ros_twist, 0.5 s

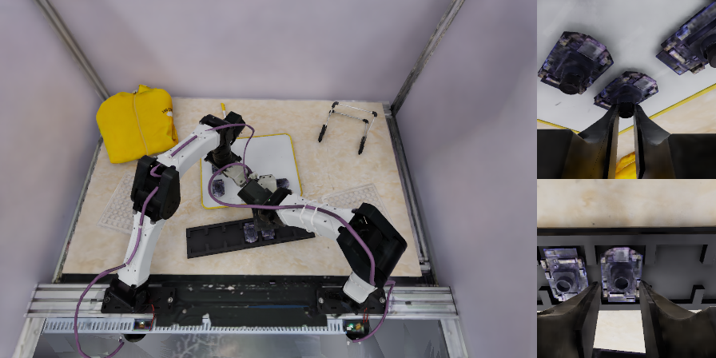R 221 -60 42, 33 7 -94, 16 -99 -2, 36. L 439 113 37, 2 3 -100, -75 66 1, 13. Camera -82 -48 931, 46 -2 -89, 0 -100 2

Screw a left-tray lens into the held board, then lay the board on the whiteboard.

right_twist: {linear: {x: -0.002, y: -0.003, z: -0.012}, angular: {x: -0.03, y: 0.02, z: 0.00}}
right_gripper: {position: 0.036}
left_twist: {linear: {x: 0.000, y: 0.000, z: 0.000}, angular: {x: 0.00, y: 0.00, z: 0.00}}
left_gripper: {position: 0.000}
